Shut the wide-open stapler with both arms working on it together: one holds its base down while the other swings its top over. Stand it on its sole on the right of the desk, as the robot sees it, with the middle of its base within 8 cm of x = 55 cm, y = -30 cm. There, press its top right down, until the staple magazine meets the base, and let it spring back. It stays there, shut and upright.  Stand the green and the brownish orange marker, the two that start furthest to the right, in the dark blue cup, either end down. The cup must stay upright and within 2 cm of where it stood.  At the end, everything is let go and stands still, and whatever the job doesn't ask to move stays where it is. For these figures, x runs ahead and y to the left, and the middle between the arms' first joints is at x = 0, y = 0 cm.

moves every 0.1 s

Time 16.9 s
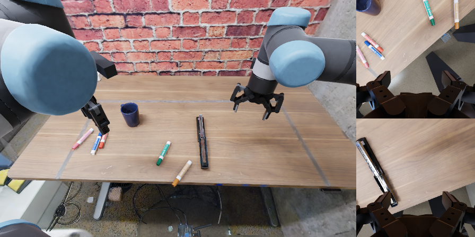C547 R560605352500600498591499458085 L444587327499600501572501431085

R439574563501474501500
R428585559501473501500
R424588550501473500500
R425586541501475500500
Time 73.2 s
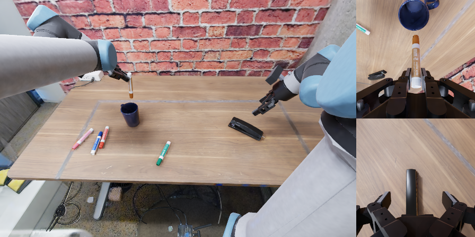C547 R582624381466590526560500580085 L447596397555580526458500591016

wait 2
L498506499
L496511498
L494517498
L492521497
L491523497
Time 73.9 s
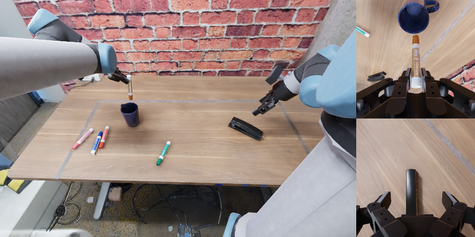C547 R582624381466590526560500580085 L446599397554580526458500591016

L492521497
L493522497
L494523497
L494524497
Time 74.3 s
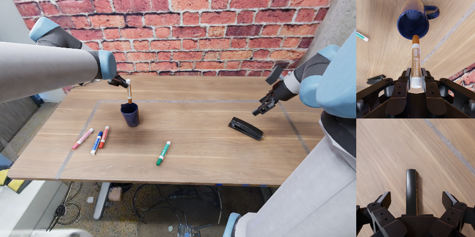C547 R582624381466590526560500580085 L444604397554580526458500591016

L494525497
L494526497
L495521498
L496521498
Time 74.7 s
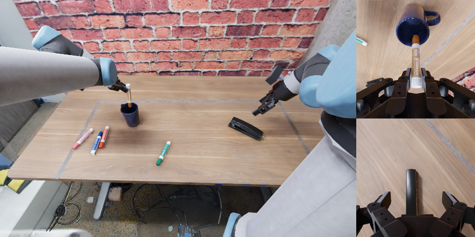C547 R582624381466590526560500580085 L443609396554580526458500591016

L496522498
L496523498
L496525497
L496526497
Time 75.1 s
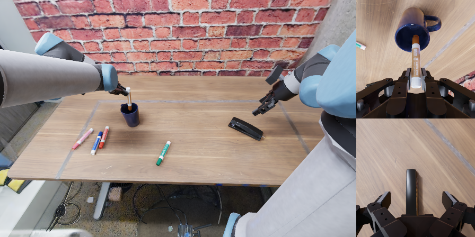C547 R582624381466590526560500580085 L442614396554580526458500591016

L496526497
L497527497
L497527497
L497527497
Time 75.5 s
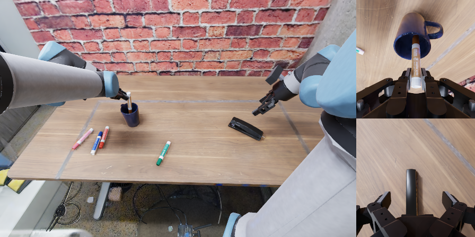C547 R582624381466590526560500580085 L442620395554580526458500591016

L496527498
L496525498
L497524498
L497520498
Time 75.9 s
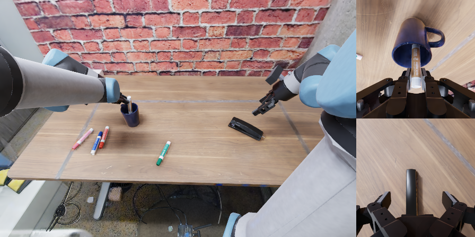C547 R582624381466590526560500580085 L441625395554580526458500591016

L498518498
L498514498
L498511498
L499508498
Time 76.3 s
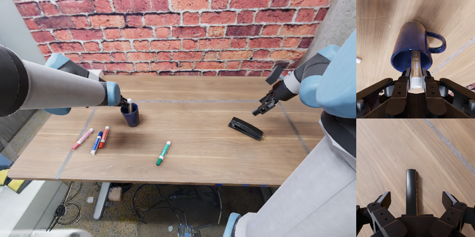C547 R582624381466590526560500580085 L441628395554580526458500591016

L499506498
L499505498500500499518
L499504498500500499518
L499503498500500500518
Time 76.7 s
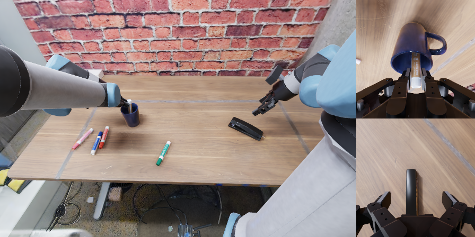C547 R582624381466590526560500580085 L440629395555580526458500591018

L500502499499500500518
L497496498499500500516
L495489498
L492476497
